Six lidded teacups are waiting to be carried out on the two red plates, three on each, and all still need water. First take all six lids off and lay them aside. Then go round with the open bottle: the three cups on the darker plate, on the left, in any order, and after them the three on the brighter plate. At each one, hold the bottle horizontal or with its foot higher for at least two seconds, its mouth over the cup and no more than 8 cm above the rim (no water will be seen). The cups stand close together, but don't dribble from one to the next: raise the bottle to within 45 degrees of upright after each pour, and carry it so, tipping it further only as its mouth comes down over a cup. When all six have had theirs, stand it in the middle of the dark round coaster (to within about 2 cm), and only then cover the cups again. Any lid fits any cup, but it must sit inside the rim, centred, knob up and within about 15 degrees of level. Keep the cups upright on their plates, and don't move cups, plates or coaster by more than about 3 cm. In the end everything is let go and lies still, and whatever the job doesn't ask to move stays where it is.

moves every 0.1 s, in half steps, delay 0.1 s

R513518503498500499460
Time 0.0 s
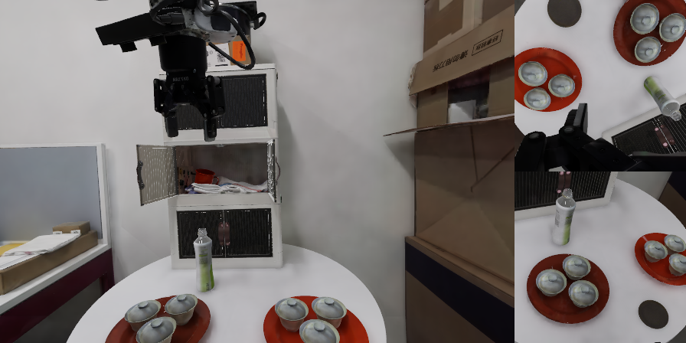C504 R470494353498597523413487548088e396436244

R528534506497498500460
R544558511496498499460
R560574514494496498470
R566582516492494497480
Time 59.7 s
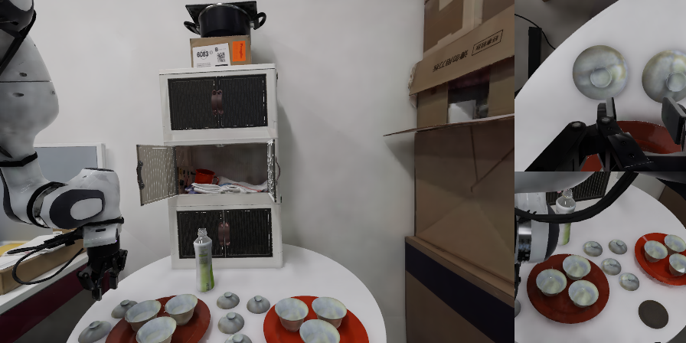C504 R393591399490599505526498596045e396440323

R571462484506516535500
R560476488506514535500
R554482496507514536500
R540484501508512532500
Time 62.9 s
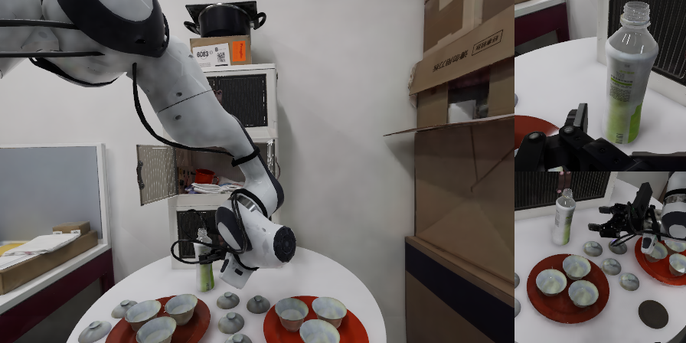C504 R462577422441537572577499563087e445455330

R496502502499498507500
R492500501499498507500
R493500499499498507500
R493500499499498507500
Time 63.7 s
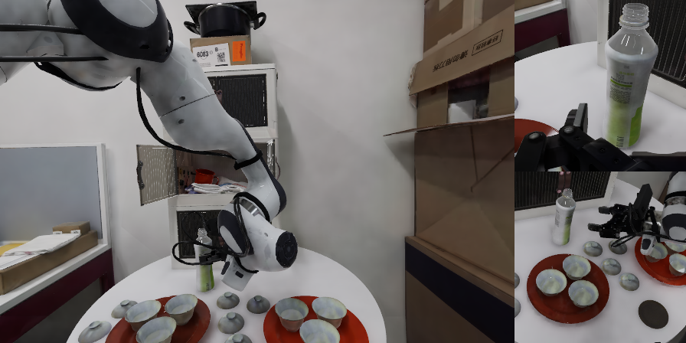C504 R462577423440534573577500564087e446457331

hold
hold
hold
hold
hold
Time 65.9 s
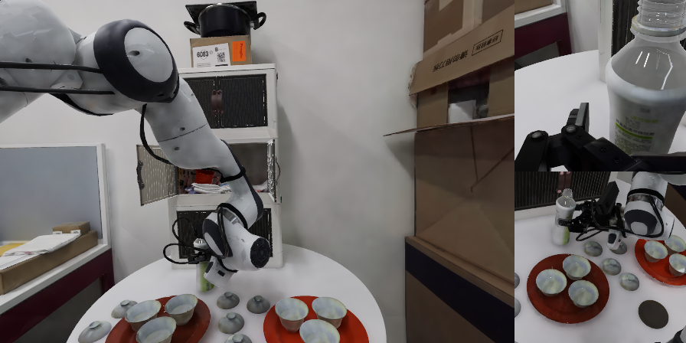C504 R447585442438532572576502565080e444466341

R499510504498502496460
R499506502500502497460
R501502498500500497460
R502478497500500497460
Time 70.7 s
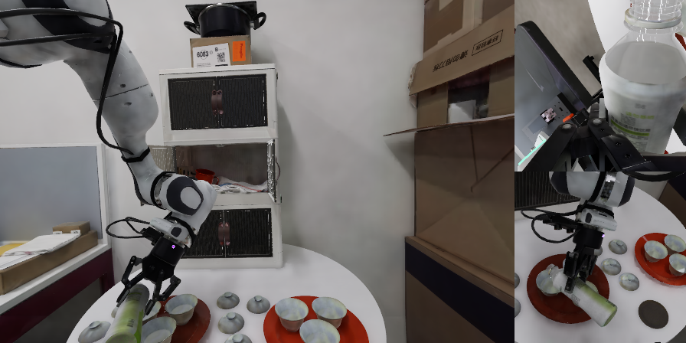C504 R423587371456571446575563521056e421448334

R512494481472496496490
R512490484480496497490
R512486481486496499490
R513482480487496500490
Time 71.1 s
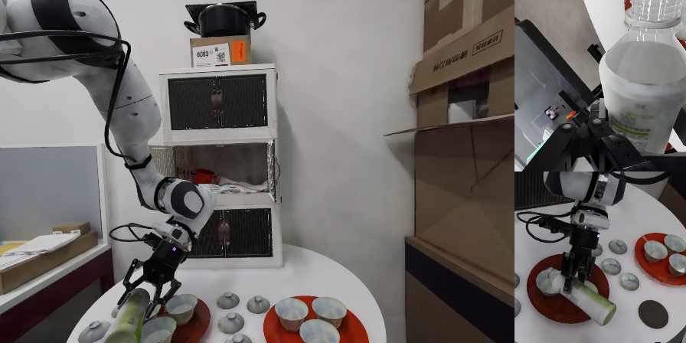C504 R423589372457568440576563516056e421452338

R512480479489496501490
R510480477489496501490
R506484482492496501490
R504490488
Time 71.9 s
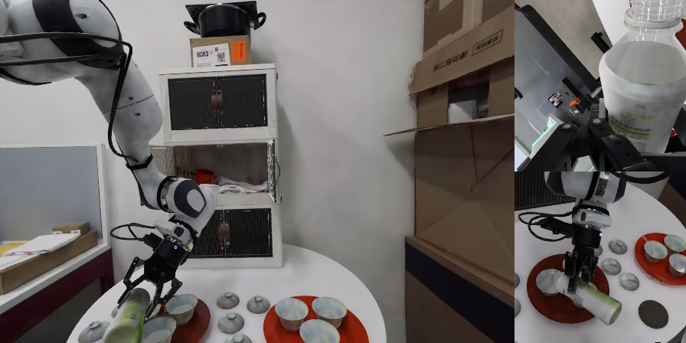C504 R424587369458564436576563514056e421452338

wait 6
R500496500509500505490
R500492500518500506490
R499482502533500513490
R499474502548502517490
R493466499557504521490
R488460499563504523490
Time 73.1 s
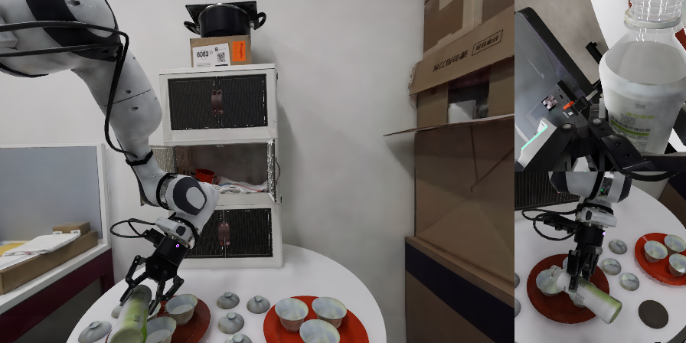C504 R425586370456569443573565523056e422449335

R486458499564504522490
R483458502564504522490
R481458505564504522490
R483458509564502519490
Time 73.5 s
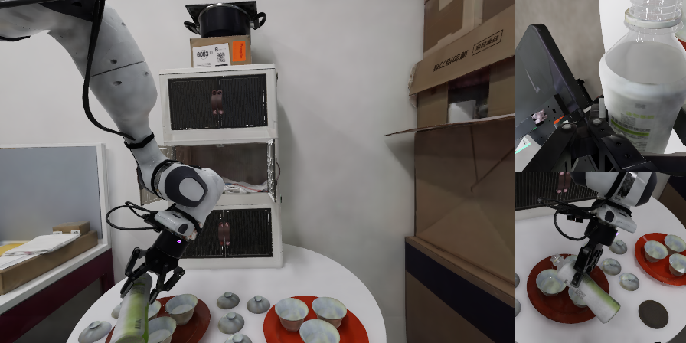C504 R425581372447577463566564540056e423441324

R483458512564502519490
R485456516562502518490
R484454521562504518490
R484454523563504516490
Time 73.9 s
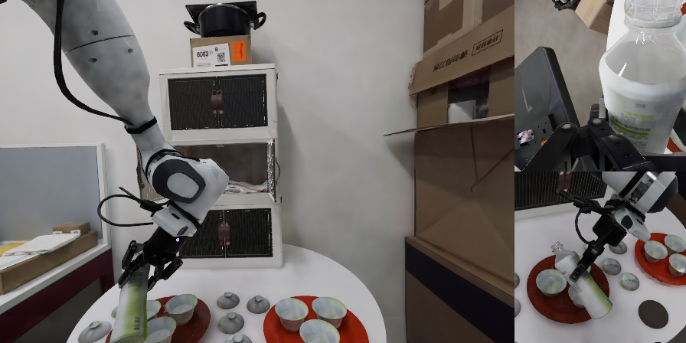C504 R423575375438577486559558557056e423435314

R488452526562504515490
R489450527562504515490
R515452509559498508490
R540454491556490503490
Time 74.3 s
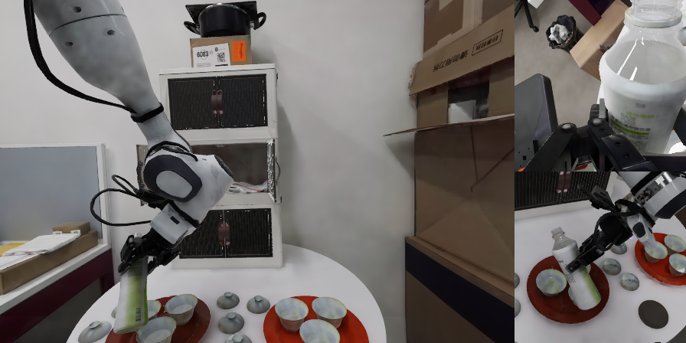C504 R421568380430571507553545572056e423432307

R564466466544484496490
R575474452532482492490
R581484441523480487490
R560490448516482489490
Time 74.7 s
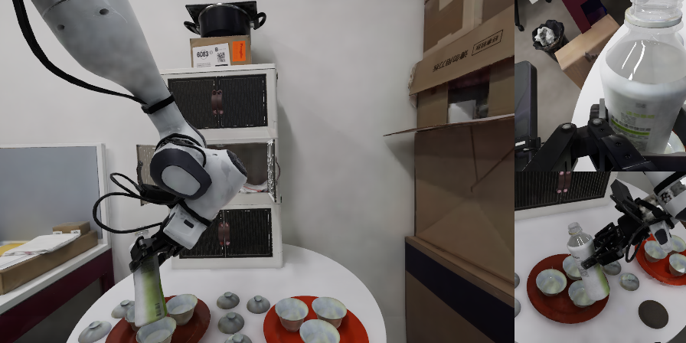C504 R430565377431570515548529583056e424431302

R559502450507482485490
R563512448500482477490
R559516452497484475490
R555526462487490467490
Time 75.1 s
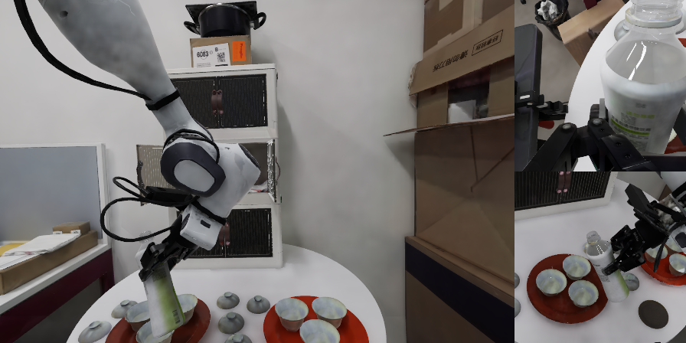C504 R438565371434574511542524587056e425431300

R549534469479496461490
R541542473471500455490
R530544478468502453490
R520544480467502452490
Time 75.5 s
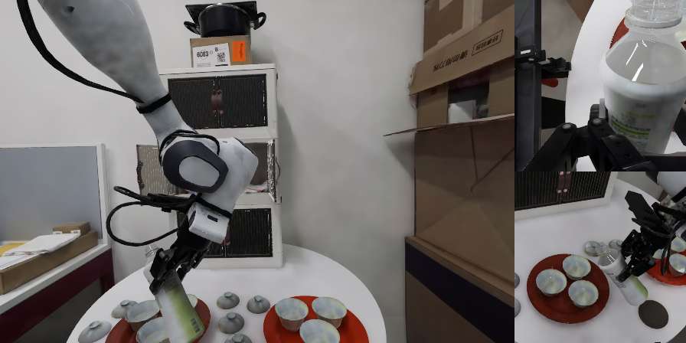C504 R447571364448585497541528587056e424431300

R519544482467502452490
R518544483468502453490
R519544485468502453490
R517544488468502453490
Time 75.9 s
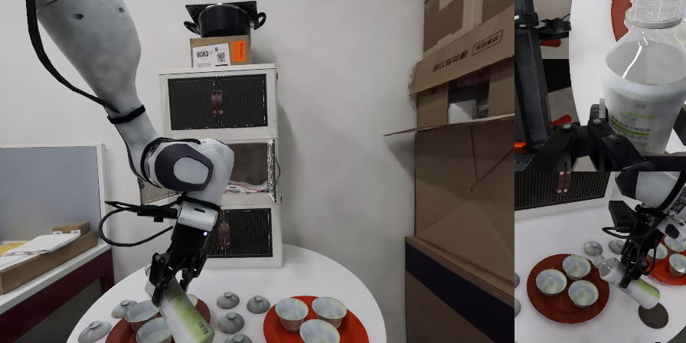C504 R450575361467592482547533582056e423431302

R516544492468502453490
R512542497470502454490
R512540504472502458490
R508532509479502468490
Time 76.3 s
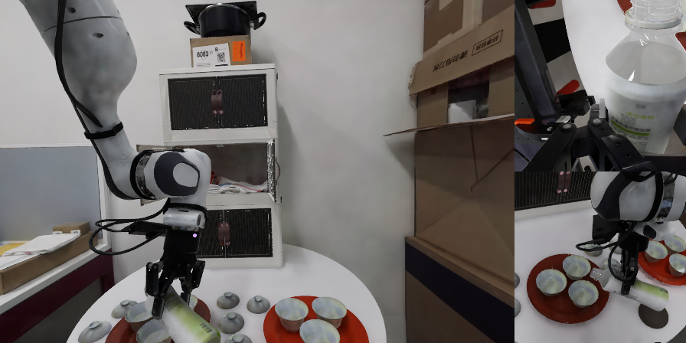C504 R453581358491592462556536575056e421433308

R507528508481502473490
R506522505480500474490
R505520504478500473490
R502516504483500479490
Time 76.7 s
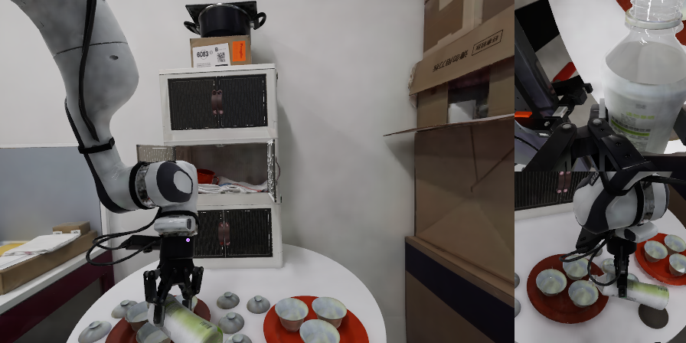C504 R454585358505588453561534571056e421436316

R501516506482500481490
R502516504482500481490
R502512504487500485490
R502508504492500491490
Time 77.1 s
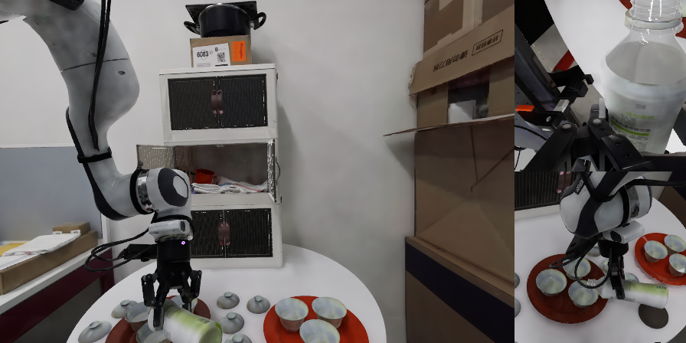C504 R454587358513583446565534568056e419439321

R500504503495500496490
hold
hold
hold
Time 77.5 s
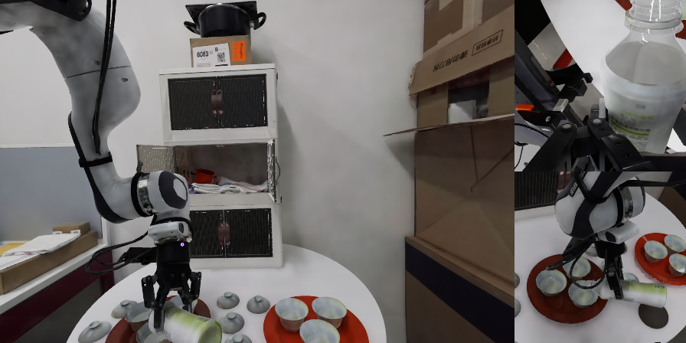C504 R454588358515581444566534567056e419440324

hold
hold
hold
hold
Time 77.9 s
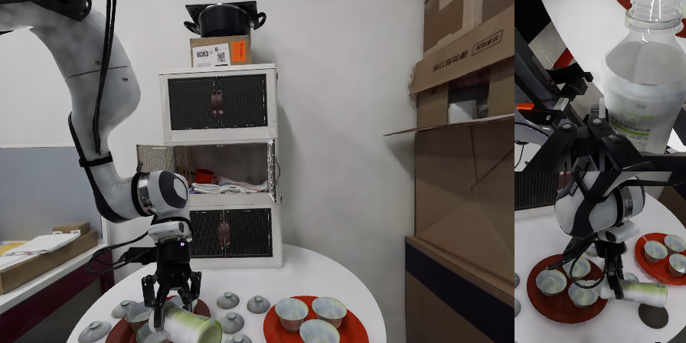C504 R454587358515581443566534567056e419440324

hold
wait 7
R500496500506500505490
R502492501511500511490
R499484502522500524490
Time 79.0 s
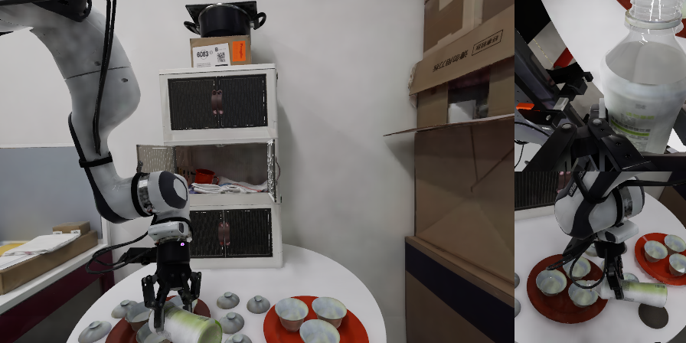C504 R454587358515581443566534567056e419440324

R496476502532500537490
R492470501540500546490
R488462499546500548490
R482460501546500548490
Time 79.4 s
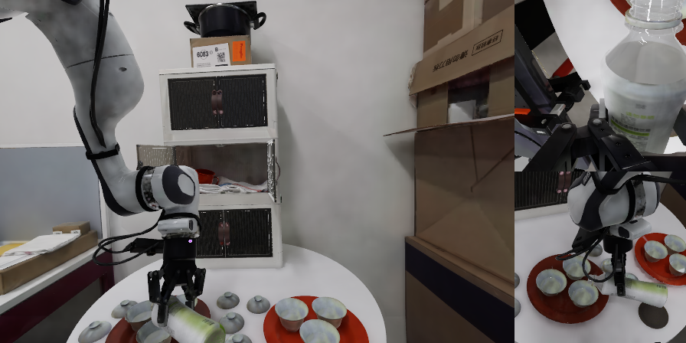C504 R455586360503587452561537570056e421437319

R478458503547500547490
R474458508549500545490
R474458510549500545490
R475458513548500542490
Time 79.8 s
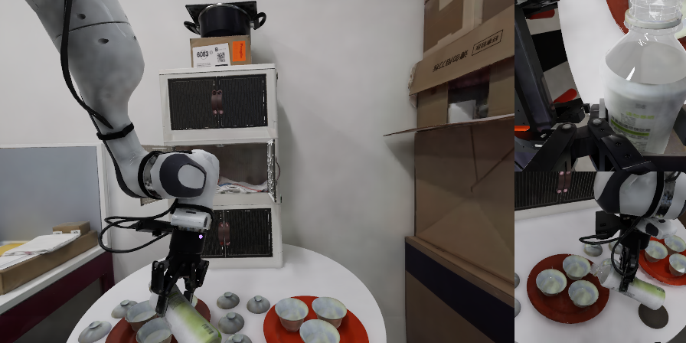C504 R452580361480593469553537576056e423433309

R475456516547500541490
R473454515547500541490
R471450515545500543490
R471444515545500543490
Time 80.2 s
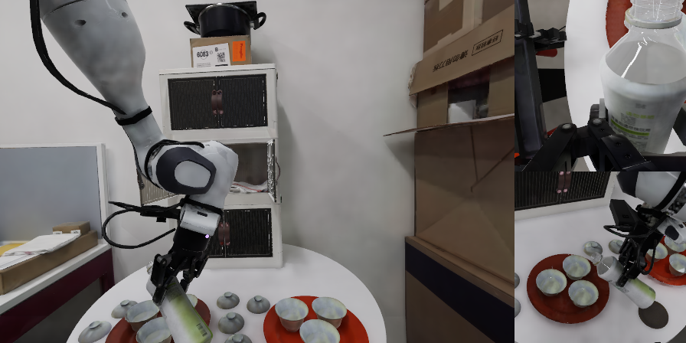C504 R449575364460591488546531583056e424431303

R471442518544502541490
R478440541543506539490
R485440565542512537490
R495454559532510527490
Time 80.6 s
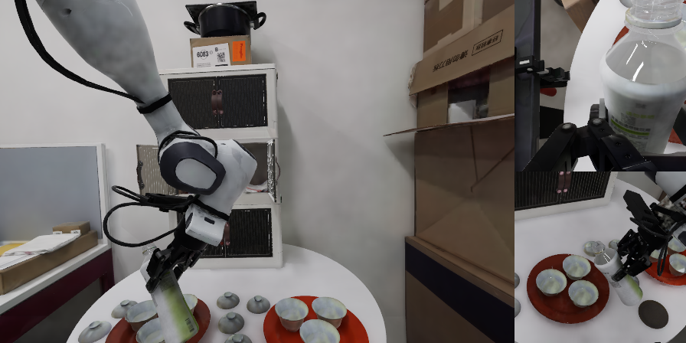C504 R444570366443582502541526588056e424431300

R512472570522514514490
R523488581512518507490
R528498595508522503490
R523502581505518504490
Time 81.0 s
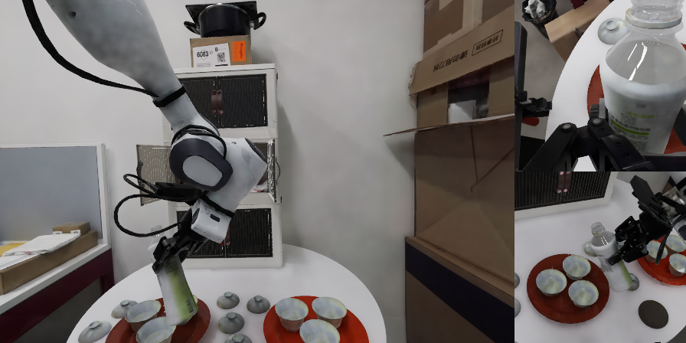C504 R444563377436575516544519588056e426431302

R529520570492518491490
R536536561479520481490
R539548538468518470490
R539556512463512463490
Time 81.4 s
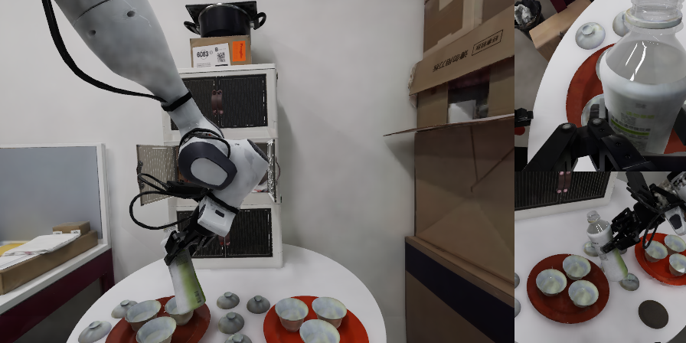C504 R447565386439578517551522583056e427433307

R538556494459508461490
R537552485461506459490
R537548485461506459490
R535546487461506459490
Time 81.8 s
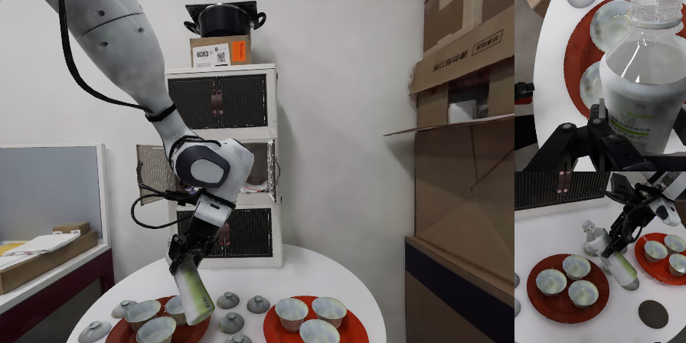C504 R450572384454589499556530577056e426435312

R536544490461506459490
R535544491462506461490
R532542494463504459490
R528542496462504461490
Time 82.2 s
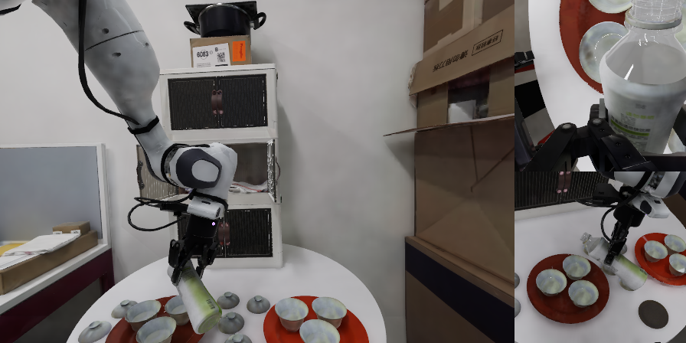C504 R453578380472594479563535570056e424437317

R524538498461504462490
R520534500463504466490
R519526502472502474490
R516522502476502476490
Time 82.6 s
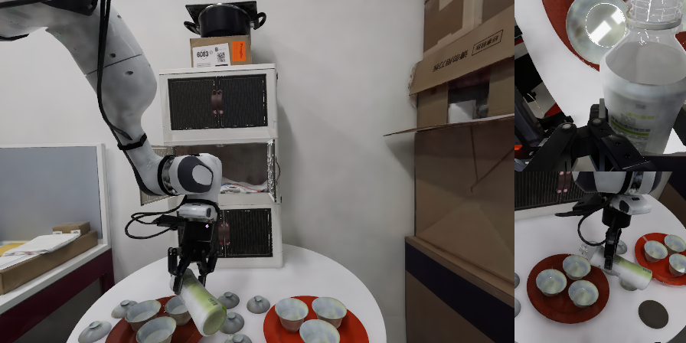C504 R455583379490591461569535563056e421441325

R514520501474502478490
R514518501473502476490
R509516505481502483490
R508516506482502484490
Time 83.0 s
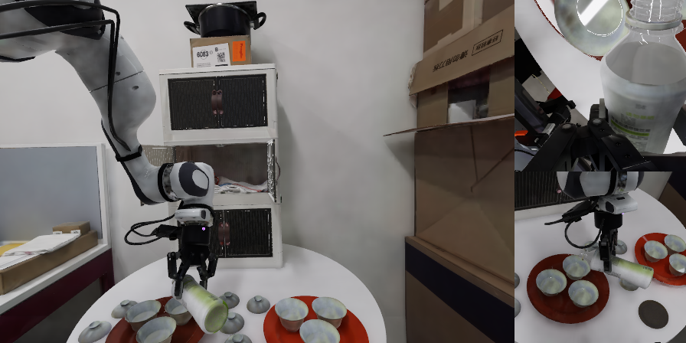C504 R456585379500586449573535558056e418446332

R509516505482502484490
R508512503486502489490
R506508505492502494490
R506506505
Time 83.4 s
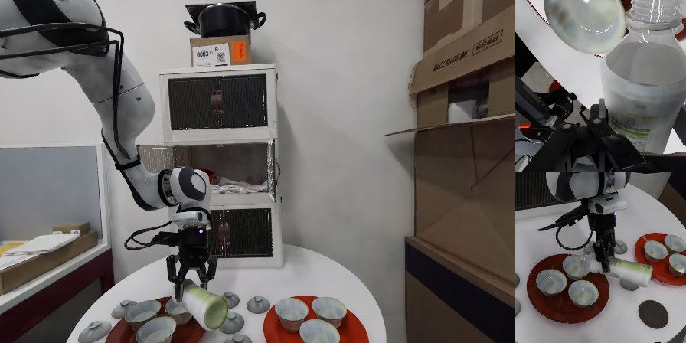C504 R457587379506581442576534555056e416450337

R506502502
R506500499
hold
hold
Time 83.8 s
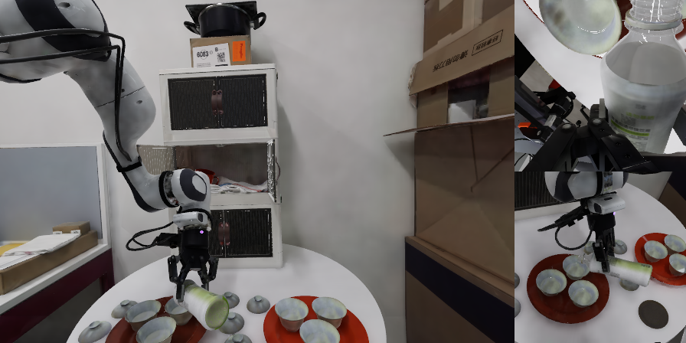C504 R457587379506581441577534555056e416451338

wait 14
R498496503506500505490
R498492503514500511490
R496484505526498522490
R492476504537498531490
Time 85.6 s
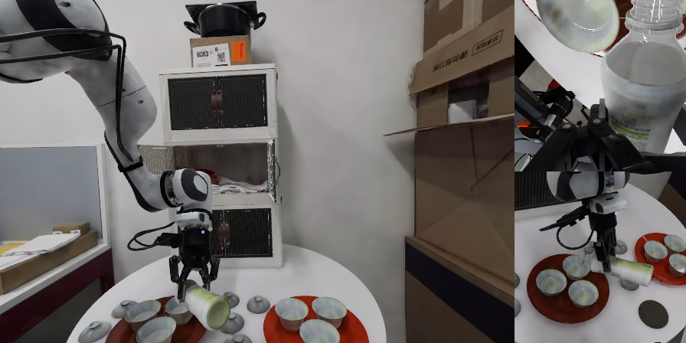C504 R458587379506581441577534554056e417451338

R487468500545500537490
R482462497551500539490
R477458497552500540490
R473458499552498538490
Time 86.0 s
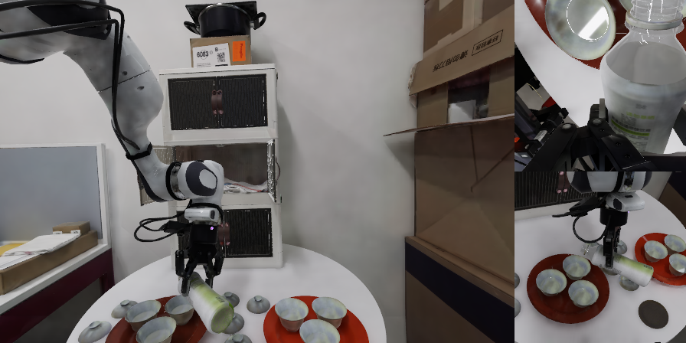C504 R459585382490590458571536560056e422445330

R470456502552498538490
R469458507552498535490
R470458510552500535490
R471456511550500534490
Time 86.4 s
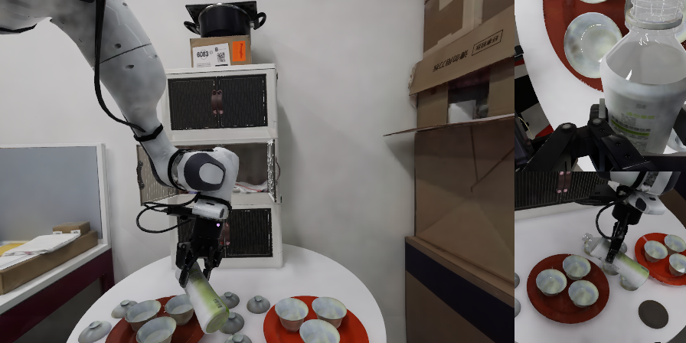C504 R457580383474594476565535567056e425440321

R472456514550500534490
R472454516550500531490
R469450517550500531490
R467446517548500532490
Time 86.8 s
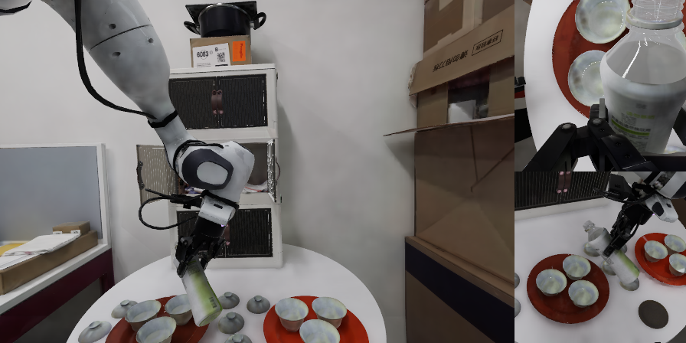C504 R453574387455589500559529576056e427437315

R480442513546506533490
R494442511544510534490
R531454496533520526490
R559468485521526519490
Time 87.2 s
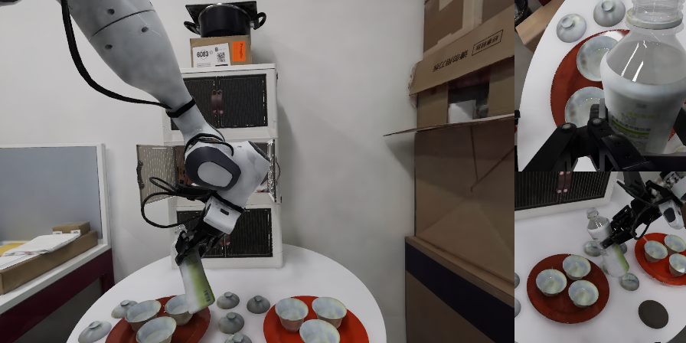C504 R452567391441578520557522579056e429435311

R580478478510530513490
R559484485507524508490
R564490489505524506490
R570496491502526507490
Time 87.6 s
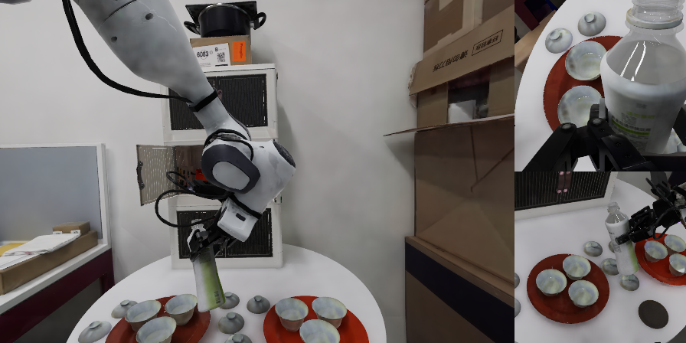C504 R462564388440573532565522573056e433436308

R584498489501530508490
R571500489499526507490
R579502490498530509490
R582502492497532510490
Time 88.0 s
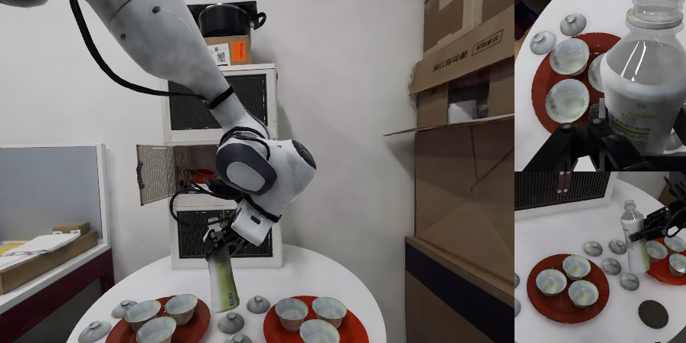C504 R473563386442572539572523565056e436436308

R592502493497536510490
R575502495498528509490
R578502494498530509490
R582502495500532510490
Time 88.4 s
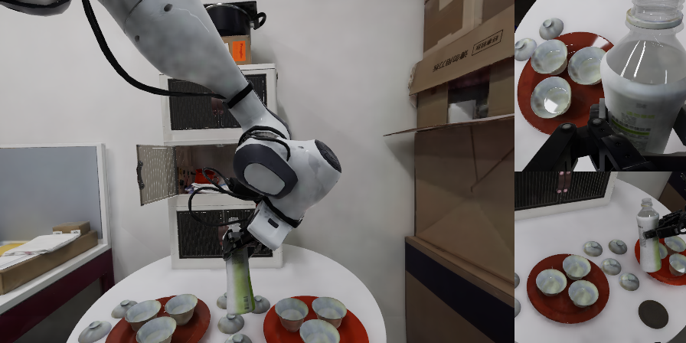C504 R484563384446570546580525555056e440438308

R593502494499536512490
R578502494500528510490
R580504494497530510490
R585506495497532510490
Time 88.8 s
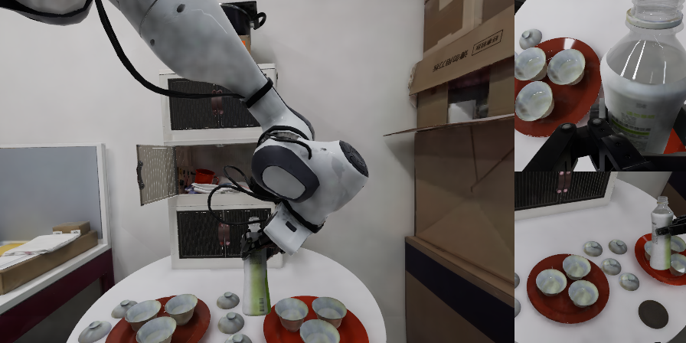C504 R496563383450569553586528544056e444440309

R595508495496536512490
R575508495497528510490
R559522485485524513490
R544534479472520516490
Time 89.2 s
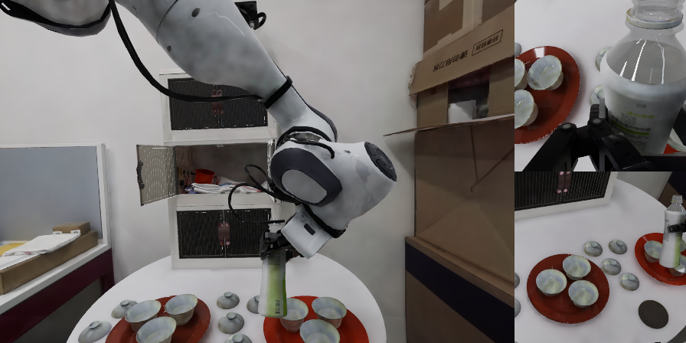C504 R506563382455568558589531532056e447443310

R525544471458514518490
R508552466450508519490
R500552464444506520490
R497552468444504520490
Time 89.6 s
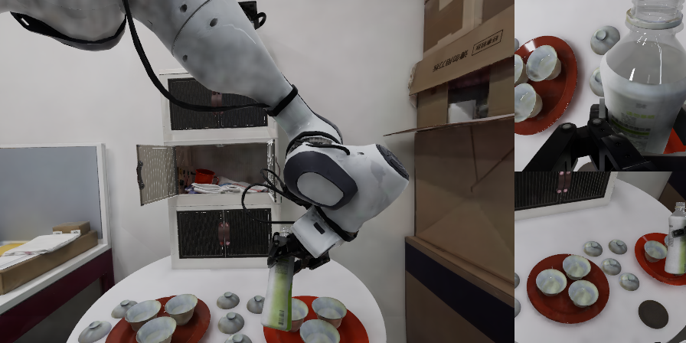C504 R510568377452573549588544519056e451447313

R496548469443502519490
R499548469443502519490
R502546471443502519490
R502544474442502516490
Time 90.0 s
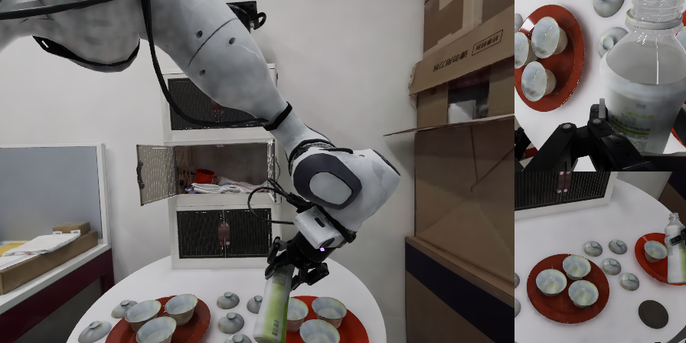C504 R508574373444578529582557506056e453452319

R506542476442502516490
R507540481442500516490
R509538485442500516490
R511536489446500514490
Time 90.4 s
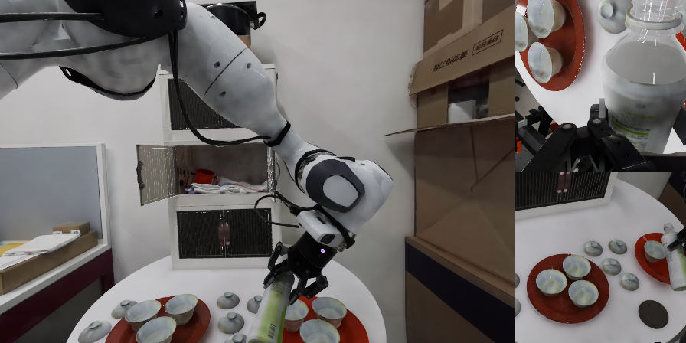C504 R506579370436576509576564489056e456460326

R513532493457500510490
R515528494461500508490
R512524494461498508490
R512522494461498508490
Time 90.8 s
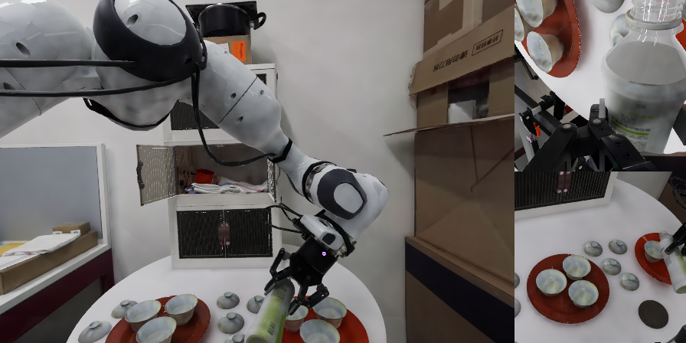C504 R506583368430571493571567476056e460471331

R514522498464498507490
R516524499467498507490
R516518499475498503490
R516514499484500501490
